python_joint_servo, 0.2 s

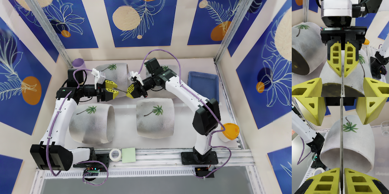R joints 36 106 98 -41 -65 -27, 267 74 298, -30 90 -32, 93 21 -30, 4. L joints -3 73 71 -44 72 28, 269 127 342, 16 -96 -23, -92 -23 31, 46. Camera -153 -22 988, 50 1 -86, -2 -100 -2
right.servo_j([0.622, 1.845, 1.703, -0.720, -1.130, -0.477])
right.gripper.move(0.004)
left.servo_j([-0.054, 1.279, 1.237, -0.772, 1.253, 0.488])
left.gripper.move(0.046)

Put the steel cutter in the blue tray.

right.servo_j([0.623, 1.845, 1.703, -0.720, -1.130, -0.474])
right.gripper.move(0.000)
left.servo_j([-0.046, 1.280, 1.240, -0.777, 1.265, 0.493])
